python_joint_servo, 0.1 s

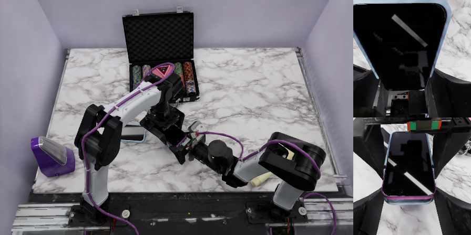R joints 57 98 22 68 9 3, 241 27 80, 66 73 -15, 74 -67 -4, 75. L joints -35 113 91 -70 5 -83, 269 57 82, -7 -5 -100, 74 -67 -2, 75. Camera -162 45 954, 50 -1 -87, -2 -100 0
right.servo_j([0.996, 1.719, 0.386, 1.180, 0.163, 0.052])
right.gripper.move(0.075)
left.servo_j([-0.612, 1.968, 1.594, -1.217, 0.084, -1.453])
left.gripper.move(0.075)

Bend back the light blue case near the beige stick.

right.servo_j([0.997, 1.711, 0.372, 1.158, 0.168, 0.022])
right.gripper.move(0.087)
left.servo_j([-0.616, 1.961, 1.594, -1.216, 0.107, -1.463])
left.gripper.move(0.065)
